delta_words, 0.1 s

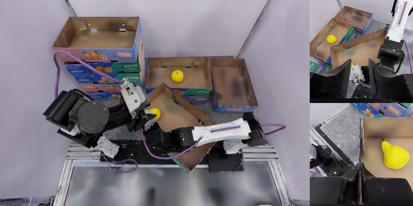R -82 700 260, -64 38 67, 72 -1 70, 3. L -34 428 218, 83 30 46, 45 13 -89, 36. Camera 955, -4 87 49, 100 5 0

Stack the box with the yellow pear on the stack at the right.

R right 27 up 28 near 10 ccw 5 close 3 L right 2 up 5 away 20 tipnear 3 ccw 2 tipright 2 close 1
